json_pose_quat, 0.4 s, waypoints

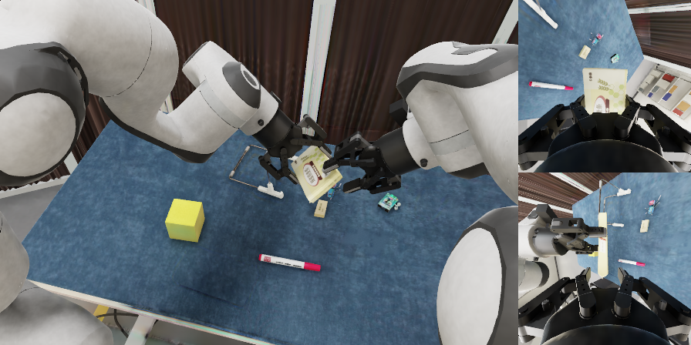R 429 -102 279, -3 70 -71, 2 -71 -70, 55. L 487 -42 228, 2 -70 -71, 53 -59 60, 74. Camera -99 -95 872, 63 18 -75, 28 -96 0
{"right": {"position": [0.429, -0.102, 0.279], "rotation": [0.380, -0.925, -0.013, 0.010], "gripper": 0.055}, "left": {"position": [0.487, -0.042, 0.228], "rotation": [0.368, 0.887, 0.261, -0.096], "gripper": 0.074}}

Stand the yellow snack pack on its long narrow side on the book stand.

{"right": {"position": [0.437, -0.099, 0.275], "rotation": [0.382, -0.924, -0.019, 0.007], "gripper": 0.014}, "left": {"position": [0.489, -0.044, 0.226], "rotation": [0.369, 0.887, 0.261, -0.097], "gripper": 0.034}}
